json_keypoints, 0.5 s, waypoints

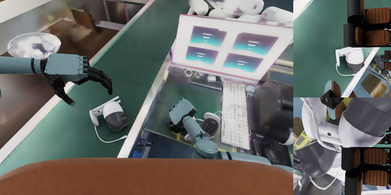R 400 -178 60, -18 -63 -76, -98 11 14, 82, tips -72 -61 116, -98 -159 118, -72 -167 115, -14 -81 60, 5 -91 52. L 378 234 301, -18 15 -97, 60 -77 -23, 119, tips -78 57 118, -107 190 104, -82 202 100, -12 82 61, 8 91 52. Base. Camera 62 3 692, 62 2 -79, 1 -100 -1
{"right": {"points": [421.5, -103.1, 151.4, 449.9, -184.1, 53.4, 349.9, -172.6, 67.6], "thumb": [-71.7, -61.4, 115.7], "index": [-97.8, -159.1, 117.6], "middle": [-72.1, -167.4, 114.9], "ring": [-14.0, -80.8, 60.3], "little": [5.5, -91.3, 51.8]}, "left": {"points": [399.8, 216.6, 417.7, 420.0, 181.2, 285.3, 336.7, 287.4, 316.7], "thumb": [-78.4, 57.1, 117.7], "index": [-106.6, 189.7, 104.0], "middle": [-81.6, 201.7, 100.2], "ring": [-12.1, 82.2, 60.6], "little": [8.3, 91.2, 51.7]}, "base": [0.0, 0.0, 0.000]}

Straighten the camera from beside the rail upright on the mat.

{"right": {"points": [426.4, -101.0, 152.9, 430.6, -179.2, 58.4, 379.1, -173.4, 65.7], "thumb": [-72.3, -61.2, 115.9], "index": [-98.2, -159.8, 117.5], "ring": [-14.0, -81.0, 60.8], "little": [5.5, -91.3, 51.9]}, "left": {"points": [400.0, 216.6, 417.5, 420.1, 181.2, 285.0, 336.6, 287.4, 316.6], "thumb": [-78.1, 57.1, 117.6], "ring": [-12.1, 82.4, 61.0], "little": [8.3, 91.3, 51.9]}, "base": [0.1, 0.0, 0.000]}
